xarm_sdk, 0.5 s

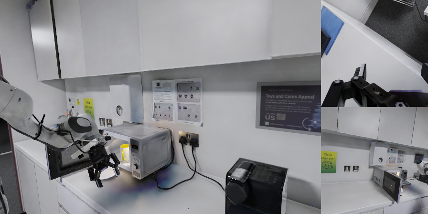R 369 -180 162, -10 -66 -74, -49 68 -54, 88. Camera -82 -803 580, 79 59 -14, 60 -80 -4
arm.set_servo_cartesian([369.3, -180.1, 162.4, -144.0, -23.2, -160.3])
arm.set_gripper_position(850)

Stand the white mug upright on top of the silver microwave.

arm.set_servo_cartesian([467.5, -163.2, 178.0, -123.2, -44.1, -137.5])
